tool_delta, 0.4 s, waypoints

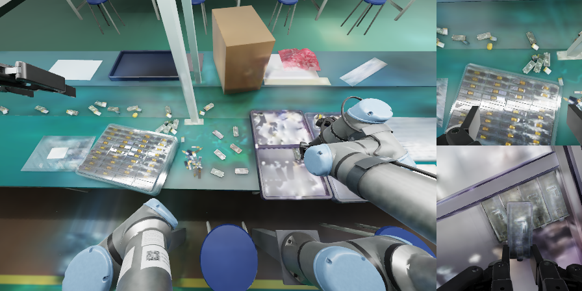R 392 591 239, 0 100 -1, 94 0 -35, 22. L -372 232 251, -2 88 48, 100 2 1, 88. Camera 640, 0 89 45, 100 0 0

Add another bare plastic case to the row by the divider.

R482475502500500463486
